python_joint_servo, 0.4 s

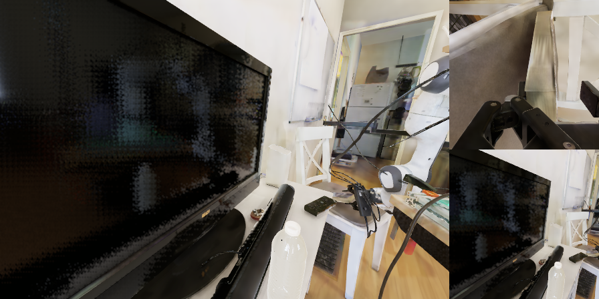R joints -100 76 7 -95 147 129 -90, 636 53 -65, 79 36 -49, 44 22 87, 63. Camera -347 527 403, 94 22 -24, 24 -97 3
arm.servo_j([-1.738, 1.319, 0.121, -1.666, 2.572, 2.252, -1.573])
arm.gripper.move(0.063)

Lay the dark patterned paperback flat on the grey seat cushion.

arm.servo_j([-1.731, 1.310, 0.084, -1.660, 2.399, 2.395, -1.481])
arm.gripper.move(0.064)
